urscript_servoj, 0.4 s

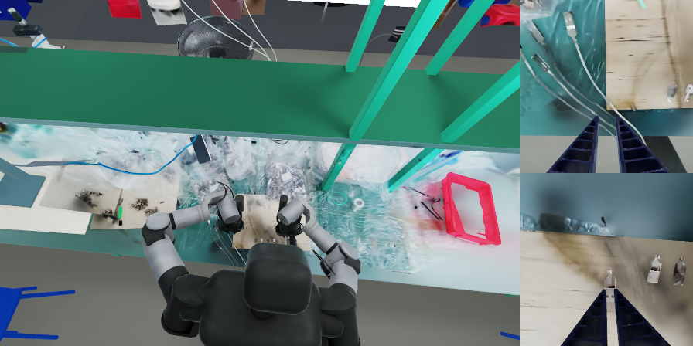R joints -48 -24 43 -82 -49 100 129, 327 -104 39, -23 -3 -97, -18 98 1, 11. L joints -61 53 -66 -102 75 82 24, 310 161 91, -8 -1 -100, 6 -100 0, 21. Camera 7 21 1367, 45 2 -89, 9 -100 2
servoj([-0.8460, -0.4255, 0.7475, -1.4312, -0.8553, 1.7453, 2.2601]) # right
rq_move(228) # right
servoj([-1.0725, 0.9291, -1.1488, -1.7805, 1.3090, 1.4378, 0.4201]) # left
rq_move(202) # left

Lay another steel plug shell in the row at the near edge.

servoj([-0.8660, -0.4310, 0.7708, -1.3369, -0.9429, 1.7312, 2.3162]) # right
rq_move(255) # right
